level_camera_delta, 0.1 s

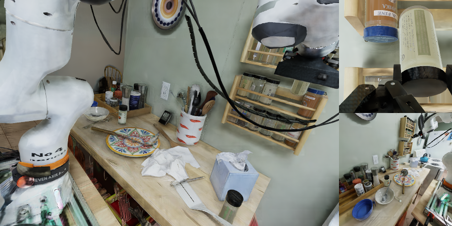R 465 12 597, 59 44 68, -76 0 65, 49. Camera 503, 7 37 93, 98 -18 0

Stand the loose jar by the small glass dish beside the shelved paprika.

R504514506498500501473
